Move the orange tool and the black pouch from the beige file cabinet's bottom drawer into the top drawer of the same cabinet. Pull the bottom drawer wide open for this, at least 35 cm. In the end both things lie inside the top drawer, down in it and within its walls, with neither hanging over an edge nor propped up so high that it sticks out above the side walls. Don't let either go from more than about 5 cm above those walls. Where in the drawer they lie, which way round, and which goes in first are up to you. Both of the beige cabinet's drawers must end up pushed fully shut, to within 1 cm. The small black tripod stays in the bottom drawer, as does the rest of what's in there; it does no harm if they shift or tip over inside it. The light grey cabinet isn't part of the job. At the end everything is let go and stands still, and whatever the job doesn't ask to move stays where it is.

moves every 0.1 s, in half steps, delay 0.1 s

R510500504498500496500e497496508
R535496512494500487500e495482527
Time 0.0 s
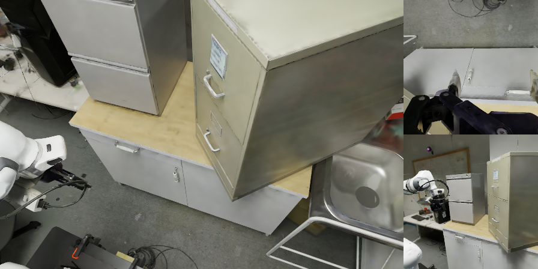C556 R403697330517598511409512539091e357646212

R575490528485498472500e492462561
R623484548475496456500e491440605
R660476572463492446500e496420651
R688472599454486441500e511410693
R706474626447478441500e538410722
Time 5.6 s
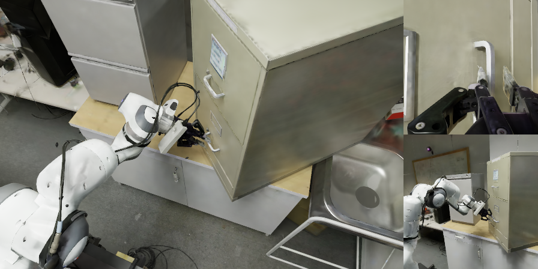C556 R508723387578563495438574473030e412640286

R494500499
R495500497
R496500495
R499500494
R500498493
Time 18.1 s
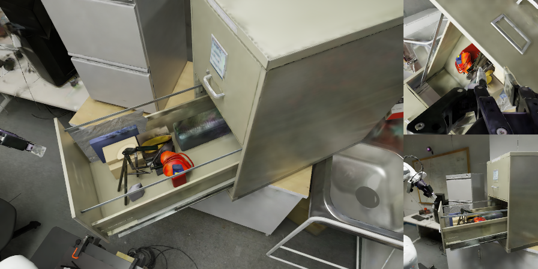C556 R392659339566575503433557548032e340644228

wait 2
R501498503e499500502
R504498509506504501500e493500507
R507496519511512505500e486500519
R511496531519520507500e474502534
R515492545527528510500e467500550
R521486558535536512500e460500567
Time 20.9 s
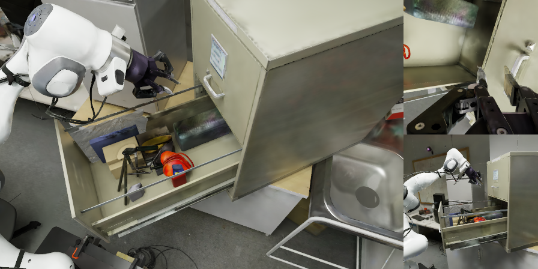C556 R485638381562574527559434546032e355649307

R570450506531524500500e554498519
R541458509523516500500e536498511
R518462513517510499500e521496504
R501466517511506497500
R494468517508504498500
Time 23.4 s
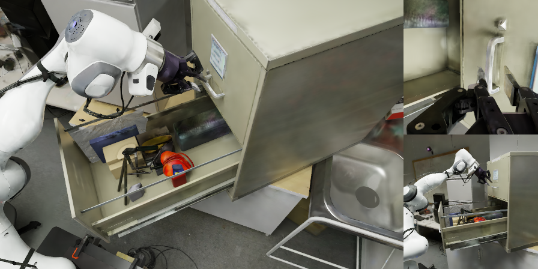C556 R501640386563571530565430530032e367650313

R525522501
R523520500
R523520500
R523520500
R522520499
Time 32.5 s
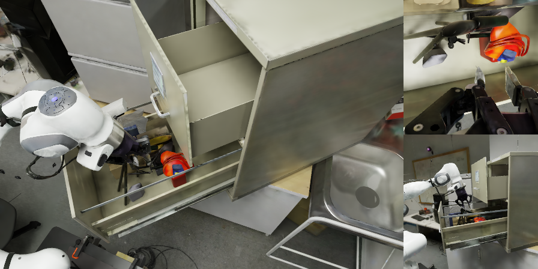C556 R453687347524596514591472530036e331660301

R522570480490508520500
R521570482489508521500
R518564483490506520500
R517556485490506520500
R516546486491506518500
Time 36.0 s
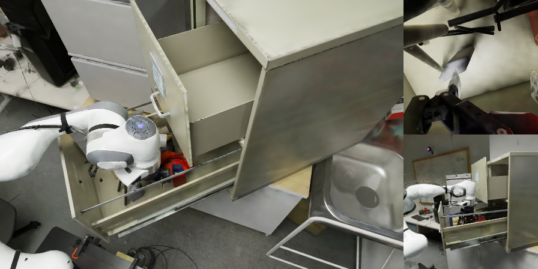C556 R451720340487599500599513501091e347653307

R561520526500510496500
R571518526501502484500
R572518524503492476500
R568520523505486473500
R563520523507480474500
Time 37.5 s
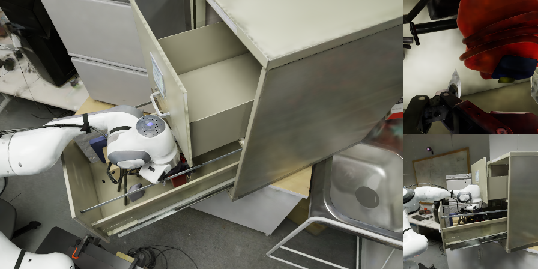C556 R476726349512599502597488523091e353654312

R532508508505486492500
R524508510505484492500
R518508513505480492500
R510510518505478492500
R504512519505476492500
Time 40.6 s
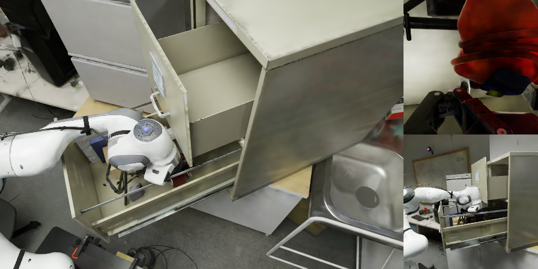C556 R478728352517598508590481540070e352654312

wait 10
R492500497500500504490
R485496493501500510490
R478492491501498513490
R476490490502496515460
R476488490502492515460
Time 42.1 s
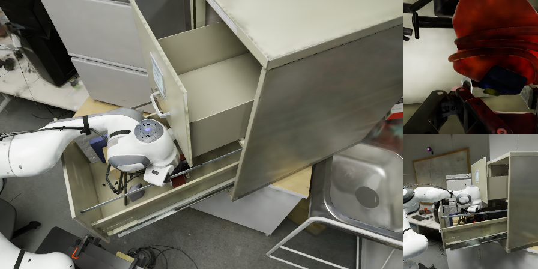C556 R475727351513599508591485539064e353654311

R478486491502490515460
R474482489502488515460
R475480487500486514460
R475478487499484509490
R477476488500482504490
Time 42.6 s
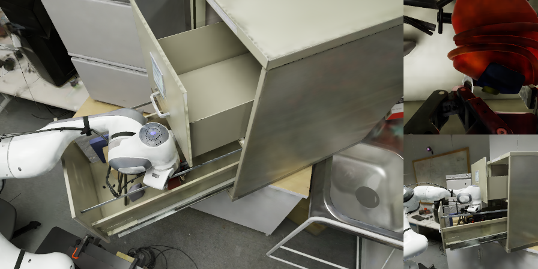C556 R470727348504600508590493543063e353652310

R478468491499482497490
R479460492500484493490
R486442492504490486490
R496426491507496478490
R509406489512502472490
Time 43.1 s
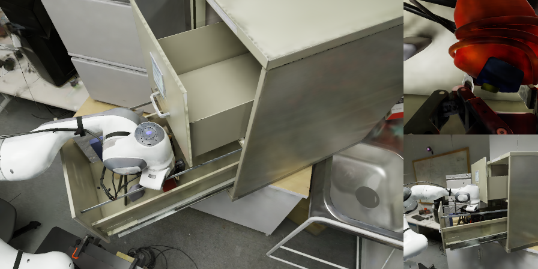C556 R466724347504599509586492550062e349651307

R520394491516506467490
R523392498521512466490
R521394508527516465490
R517420511522514472490
R515444510515510479490
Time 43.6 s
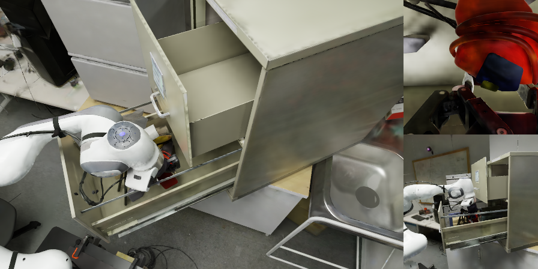C556 R467710346518597518586476545062e341653303

R514462508511508486490
R518470509509508489490
R521470508509508489490
R520468510509506489490
R515470510508506491490
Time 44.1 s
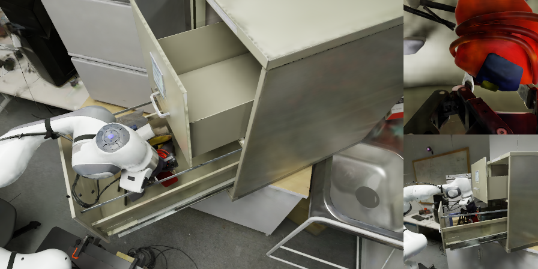C556 R467708346522596520586472542062e338655303

R507478507506504494490
R501488506
hold
hold
R501504498
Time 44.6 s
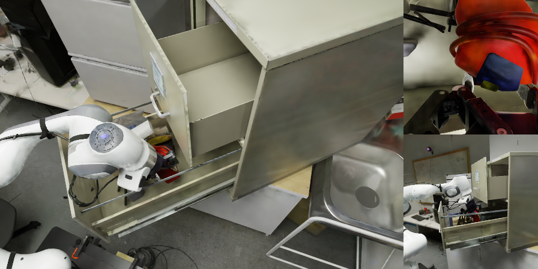C556 R468705347525594522586468540062e337655302

R501504498
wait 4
R507492504507500497490
R513482506511504493490
R516468508520506491490
R516456505522506490490
R504436498530506490490
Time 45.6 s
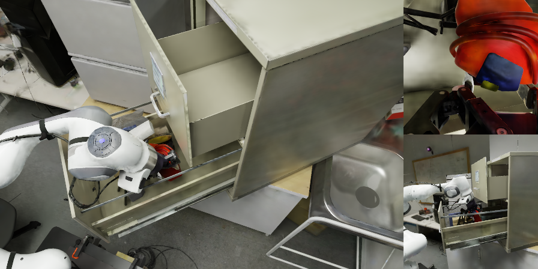C556 R471702349529592528586462535062e336655301

R495420492531506491490
R477408483530500493490
R463404477528494496490
R452392470525482494490
R447382467524472492490
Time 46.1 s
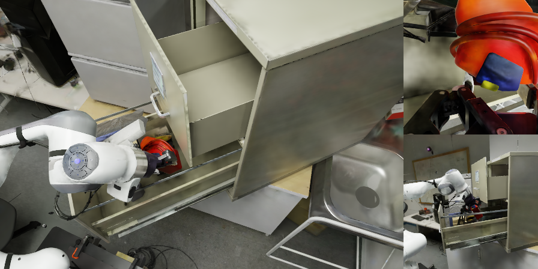C556 R469685346534583543584452525062e332655295

R457376459518460486490
R467376451514454481490
R488386436505450477490
R505394423496450476490
R523416418486454477490
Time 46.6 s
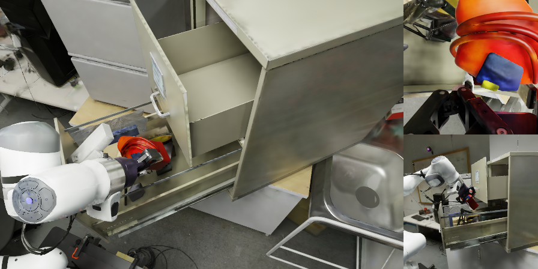C556 R464663335534574558568438538062e330652287

R536434419482460479490
R542446425481464481490
R547452428481466481490
R551452430481468481490
R552452431482470479490
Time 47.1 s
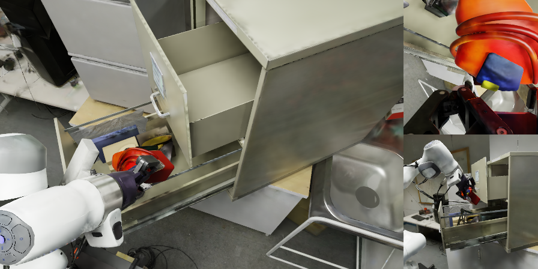C556 R470652321536573558548432555062e336645282

R565442430483468475490
R577434426484466469490
R590424431488466462490
R600420438493466458490
R603418456499466457490
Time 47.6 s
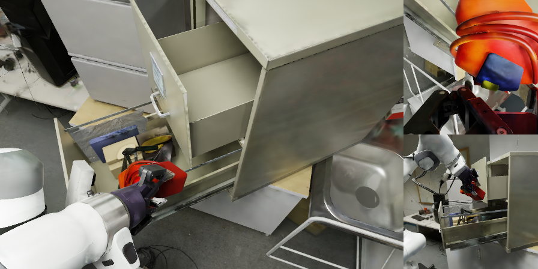C556 R482640307543568560522428565062e344638276

R599414477506464457490
R593408502513462456490
R588406517518462457490
R581404529519462458490
R575404538521462459490
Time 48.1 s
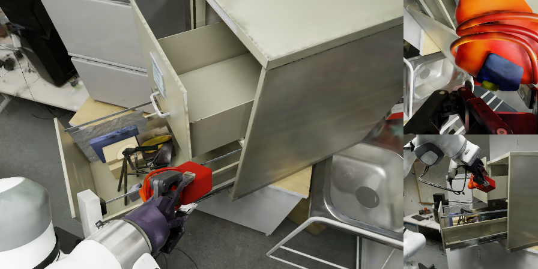C556 R496626303547550572490422561062e354633269

R570402543523464460490
R565400547525464459490
R559400549525464459490
R555398548525464459490
R542426538518472471490
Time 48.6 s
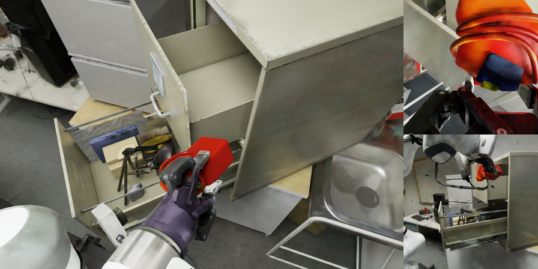C556 R505609309542526587459420544062e364630264

R529454530511480483490
R517476522504484493490
R508484521502488497490
R503486521502488497490
R502486520502490497490
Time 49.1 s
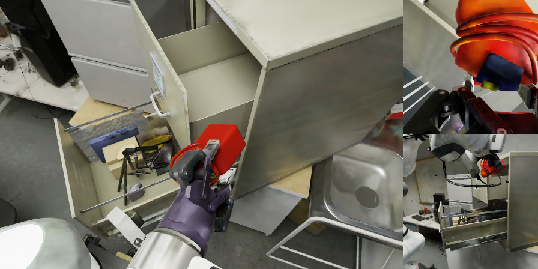C556 R509604311539520590452421539062e370628261

R504490517501492498490
R506496509
R505500503
hold
hold
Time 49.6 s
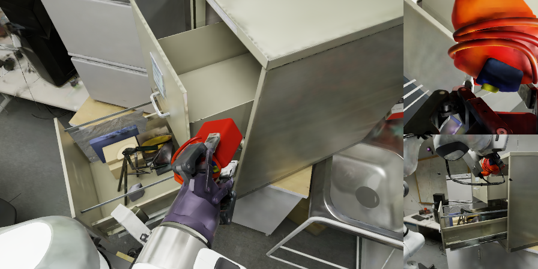C556 R510603313536520591450421536062e373628261

hold
R496498500
R496500500
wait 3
R499498506500498500490
R501496510500496500490
R505494515501494498490
R508492517499492497490
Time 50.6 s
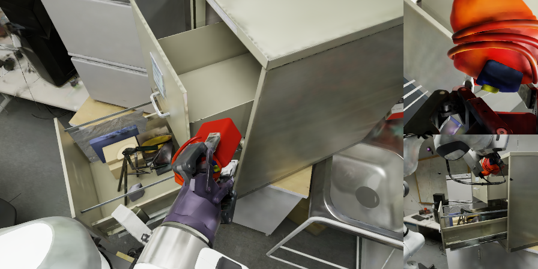C556 R509603313535519592449422536062e373628260

R514492518499492497490
R519492519499492497490
R520494517499492497490
R521494520499492497490
R521492520499492497490
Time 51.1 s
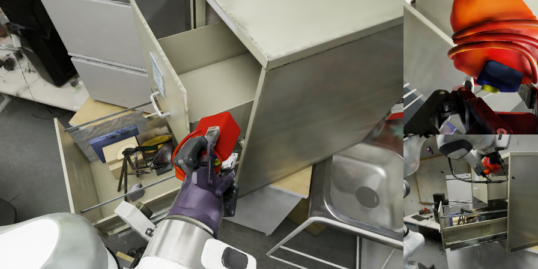C556 R509602316531519593447422534062e376628260

R520492522499490497490
R520490522499490497490
R521490523499490497490
R523490524499492497490
R520492522499492497490
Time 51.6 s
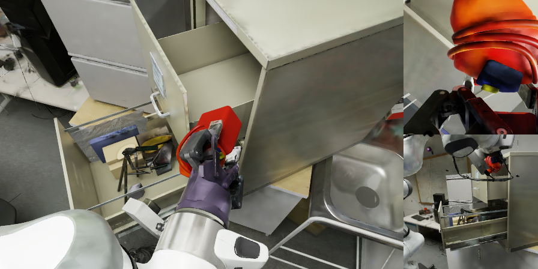C556 R510600319526519595445423531062e381628259

R520492522499492497490
R517492522499492497490
R518492523499492497490
R518490523500490496490
R520490524502490497490
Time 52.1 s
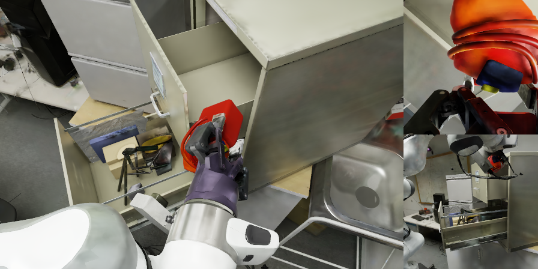C556 R511599322522519596443423529062e385628259

R520490524501490498490
R520494522501492498490
R520494522499492497490
R517492522499492497490
R516492524499490497490
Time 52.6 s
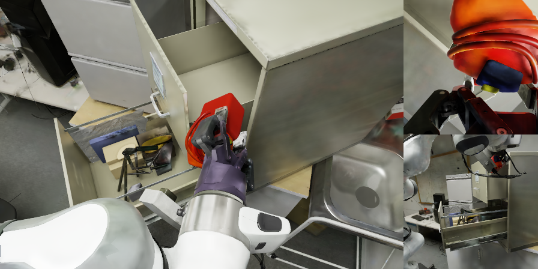C556 R513598325518519597441424526062e390628258

R516492524501490498490
R517492525501490498490
R518492523501490498490
R518492521500492500490
R517492522500492500490
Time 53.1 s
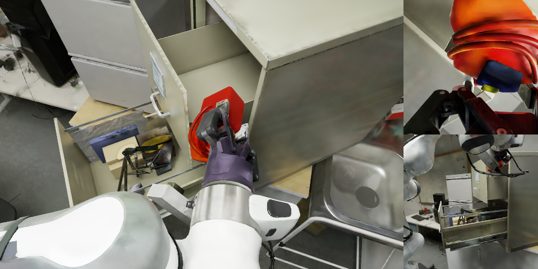C556 R513598329513519597438424522062e395629258

R517492522500492500490
R516492524500492500490
R515492526500492500490
R515492526499492502490
R513494525499492502490
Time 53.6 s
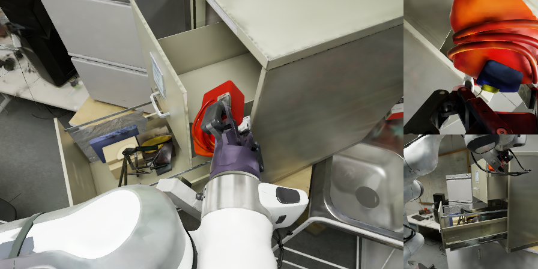C556 R514597332508518598436425519062e400630258

R515494521499492502490
R516496519500494504490
R515496521500494504490
R514496523500494504490
R513496525499494506490
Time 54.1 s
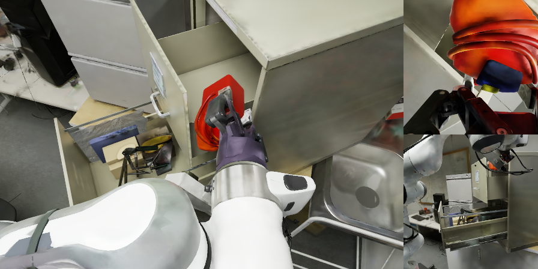C556 R514596335503518598435426516062e405632258

R513494525499494506490
R513496525499494506490
R513496520497496505490
R514498518497496505490
R514500518497496505490
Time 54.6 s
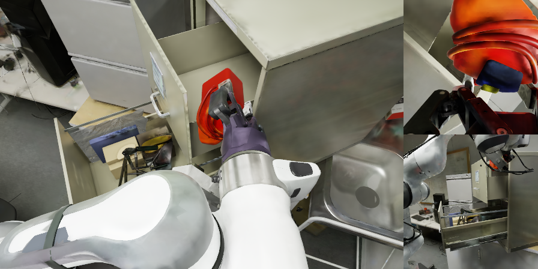C556 R514595339498517598434425512062e409633258

R515500521497498505490
R516502524497498505490
R516502524497498505490
R516502524494498506490
R516502519494500506490
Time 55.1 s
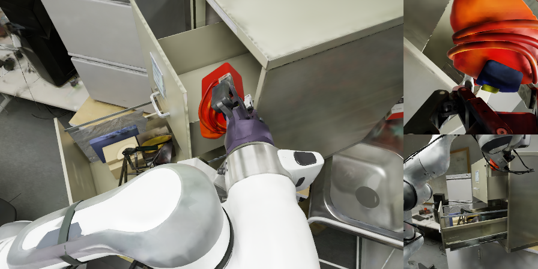C556 R514594343495517598434425509062e413635259

R516502519494500506490
R513502520497500505490
R512504522497500505490
R514504523497502505490
R514504523497502505490
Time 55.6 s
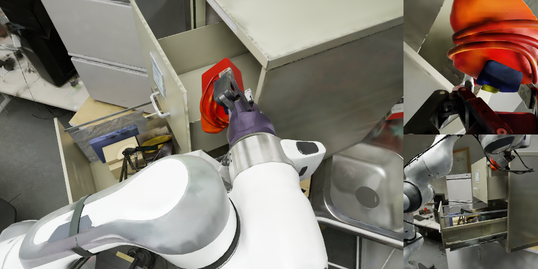C556 R514594346492517598435425508062e416636260

R516502524495502504490
R517502522495504504490
R517500522497506505490
R517500522497506505490
R517500525499508506490
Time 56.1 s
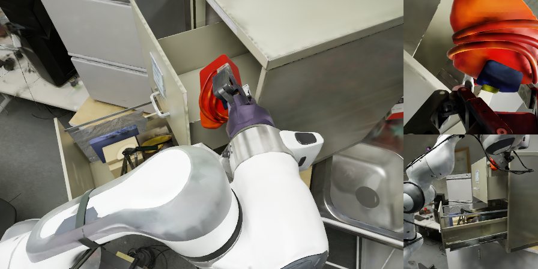C556 R513594349491518598435425507062e417637261

R517500525500508504490
R518500528500508504490
R516504527497508505490
R517504525497508505490
R516506524497510505490
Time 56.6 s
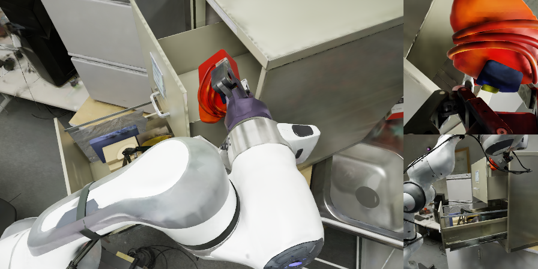C556 R512594352490517598435424507062e417637262

R515506526500512504490
R515506526500514504490
R511510528497514505490
R506510528497514505490
R503512525495514504490
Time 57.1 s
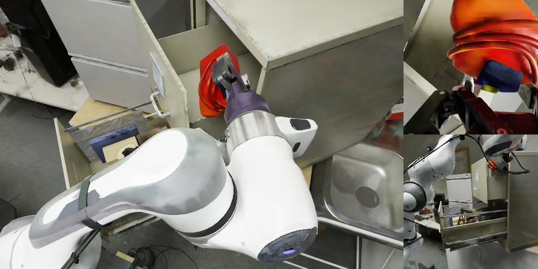C556 R513593356492516598435424507062e416637262

R502512523495514504490
R502516520496514502490
R502518520496514502490
R502520523494514501490
R501522524496514500490
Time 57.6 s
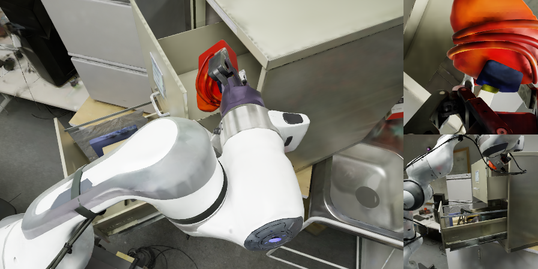C556 R512593359495516599436423509062e413635263

R501522524496514500490
R500524523495514497490
R500524519495512497490
R501526517493510496490
R501530517493510496490
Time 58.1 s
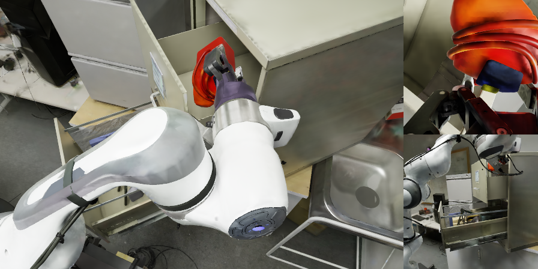C556 R511594362498516599437423511062e409634264

R504532517492508495490
R503532518493508493490
R503532518493508493490
R503532518493508493490
R502528515492508495490
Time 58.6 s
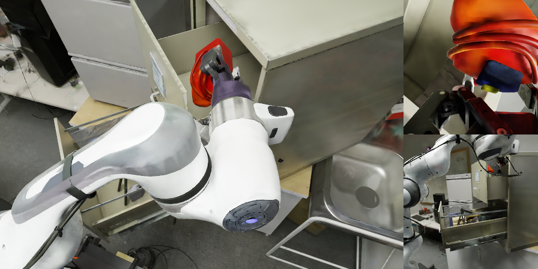C556 R510597364498517599435425512062e408633264

R501530513492506495490
R500530512490506494490
R500534512490506494490
R500534512490504494490
R500536512490504494490
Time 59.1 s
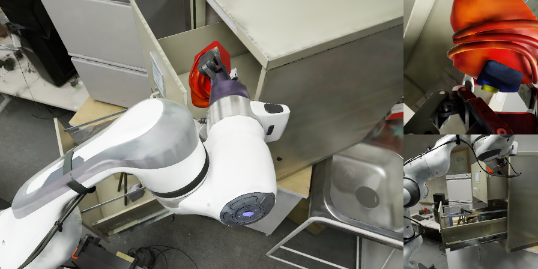C556 R509599366498519598434426513062e407633264

R500536512488504493490
R499532509490504494490
R496532510490504494490
R495532508490502494490
R493534507488502493490
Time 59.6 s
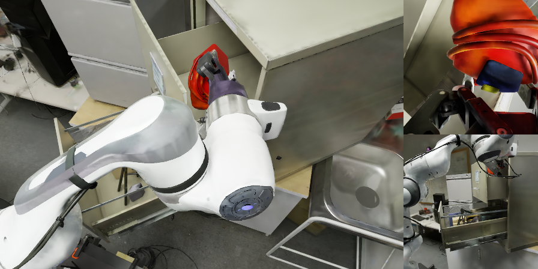C556 R508602367497522597432428514062e407633265

R493536507487502494490
R491536506487500494490
R490536505487500494490
R490534505489500495490
R492528502490500496490
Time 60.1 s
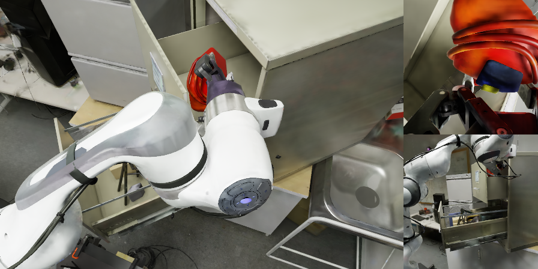C556 R507605368496526597431430516062e406633265

R494524501490502496490
R496522500493502496490
R497520501493502496490
R497520501493502496490
R497516501495502497490
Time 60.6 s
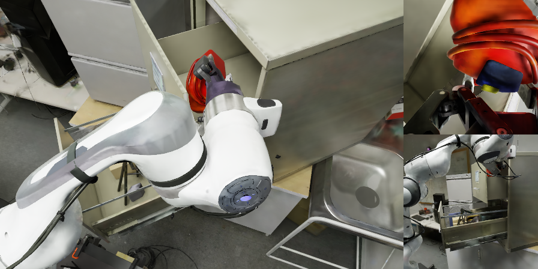C556 R507607369495528596430430517062e406632265

R498510499
R502504497
R505500496
R507498497
R506498501
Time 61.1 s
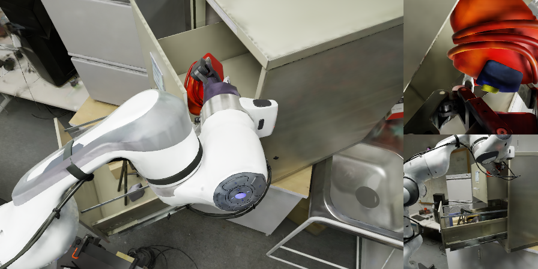C556 R506609368496529596430431518062e405632265

R503498502
hold
hold
hold
hold
R502498501500500500529
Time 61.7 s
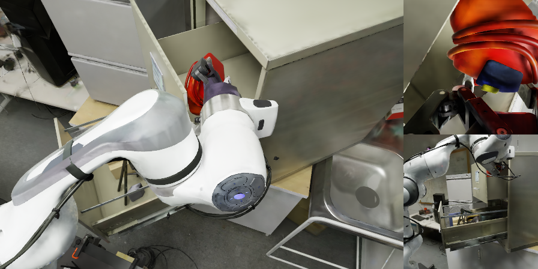C556 R506609368497529596430431519062e404632265

R502498501500500500529
R502498501500500500529
R499504502499498502521
R500512500498498503511
R502516501
